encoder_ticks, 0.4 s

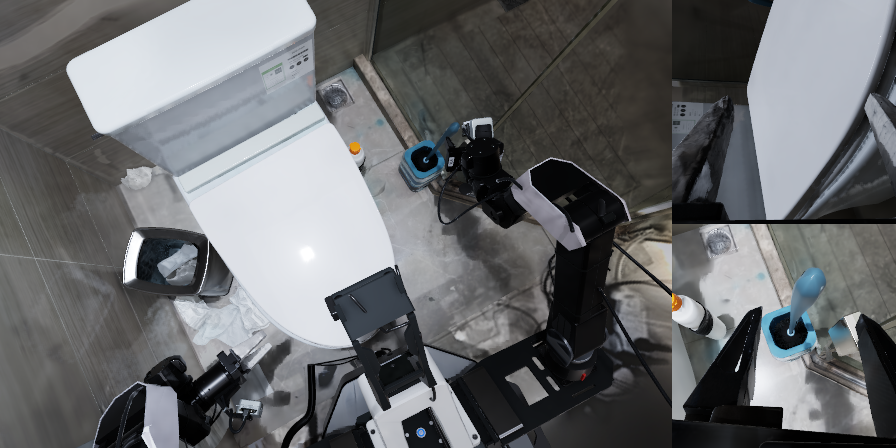R joints 1 97 -36 -54 -18 16, 440 -369 470, 74 -29 -61, -37 -93 -1, 54. L joints 11 94 -7 -50 -79 144, 230 207 506, 26 -93 -26, -30 17 -94, 79. Camera 245 38 1352, 16 -8 -98, -43 -90 0
2060,3151,1636,1433,1847,2226,54,2175,3118,1968,1479,1150,3687,79

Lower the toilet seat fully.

done
